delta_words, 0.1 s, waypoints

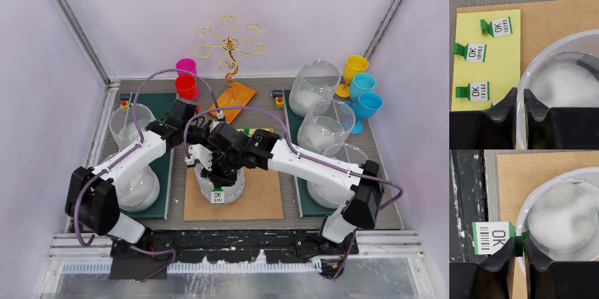R -44 760 315, -60 80 -6, 1 8 100, 12. L -27 779 452, 83 54 10, 2 14 -99, 7. Camera 955, -2 87 49, 100 2 0

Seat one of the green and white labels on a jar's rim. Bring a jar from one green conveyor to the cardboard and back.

R right 2 up 1 tipright 1 open 48 L tipaway 0 close 7
